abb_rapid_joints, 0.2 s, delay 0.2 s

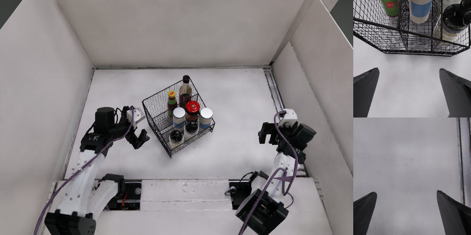R joints -41 44 31 -26 -35 -25, 228 -388 133, 83 2 -56, 2 -100 0, 91. L joints -8 48 47 -40 37 30, 222 186 190, 50 -69 -53, -81 -58 -1, 92. Camera -147 33 940, 49 0 -87, -1 -100 -1
T_ROB_R: MoveAbsJ [-41.4,43.9,30.6,-26.1,-34.9,-25.2], vmax, fine, tool0;
T_ROB_R: g_MoveTo 91.4;
T_ROB_L: MoveAbsJ [-7.9,48.5,46.7,-40.0,37.4,30.3], vmax, fine, tool0;
T_ROB_L: g_MoveTo 91.8;

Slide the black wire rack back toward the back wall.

T_ROB_L: MoveAbsJ [-5.7,51.9,31.4,-17.5,44.3,29.8], vmax, fine, tool0;
